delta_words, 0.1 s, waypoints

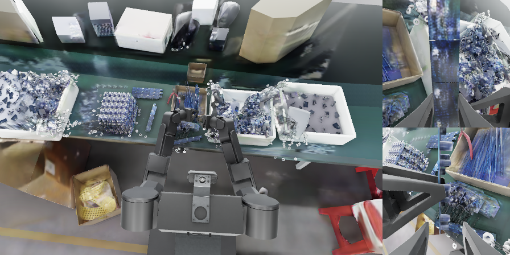R 68 1084 612, -67 57 48, 74 57 36, 38. L 37 1075 654, 72 48 50, 69 -58 -44, 25. Camera 1291, 1 89 46, 100 -1 0

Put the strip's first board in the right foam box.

R left 19 down 16 away 10 tipnear 1 ccw 1 close 1 L right 1 up 1 near 1 tipaway 0 close 25
